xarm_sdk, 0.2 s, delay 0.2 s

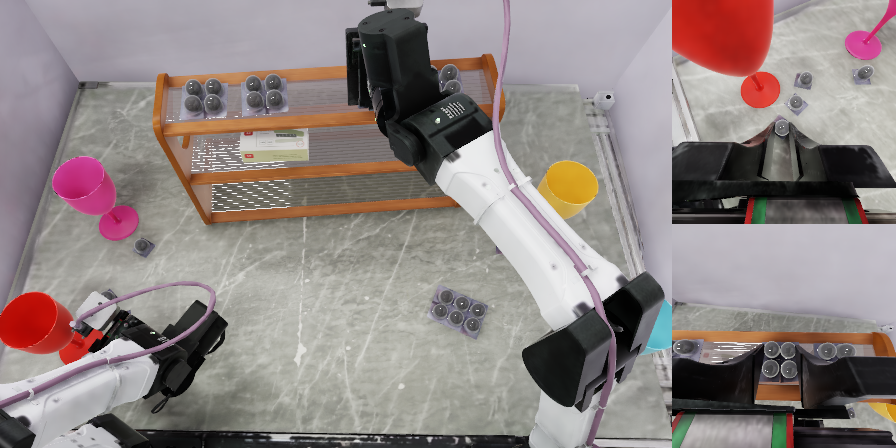R 505 -55 317, 92 9 -37, 10 -100 1, 50. L 180 352 30, 43 78 -46, 87 -48 -1, 23. Camera -4 -7 852, 44 1 -90, 2 -100 -1
right.set_servo_cartesian([505.3, -55.2, 316.6, 179.1, -68.3, 6.5])
right.set_gripper_position(470)
left.set_servo_cartesian([180.3, 352.4, 30.3, -179.0, -62.5, 60.1])
left.set_gripper_position(217)

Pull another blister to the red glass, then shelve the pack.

right.set_servo_cartesian([502.8, -58.0, 321.7, 179.5, -68.6, 6.1])
right.set_gripper_position(417)
left.set_servo_cartesian([180.3, 352.3, 30.2, -179.0, -62.4, 60.1])
left.set_gripper_position(172)
